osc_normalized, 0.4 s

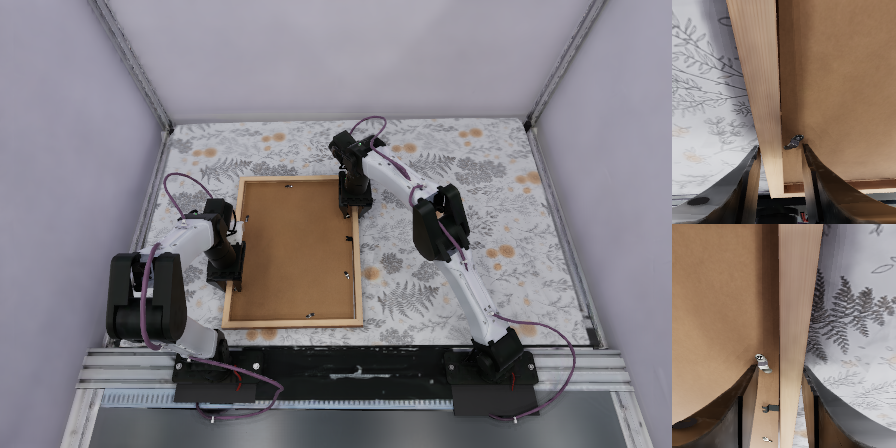R 402 -3 21, 9 10 -99, 3 -100 -9, 33. L 193 299 21, 0 -2 -100, 1 -100 2, 31. Camera -158 19 959, 49 2 -87, 1 -100 -2

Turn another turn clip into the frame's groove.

[0.002, 0.001, 0.000, 0.003, -0.004, -0.001, 0.85, -0.001, -0.003, -0.005, 0.005, -0.010, -0.008, 0.84]
